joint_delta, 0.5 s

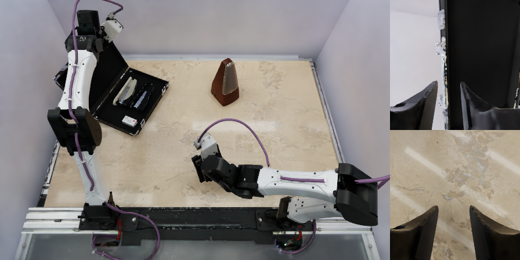R joints 71 72 37 -6 30 24, 173 -21 104, 68 46 -58, 56 -83 0, 46. L joints 2 122 128 -45 -18 49, 558 403 264, 72 33 -60, -30 -63 -71, 32. Camera -157 6 955, 48 0 -88, 0 -100 0

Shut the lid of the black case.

R500500500500500500501 L500479450545500500499
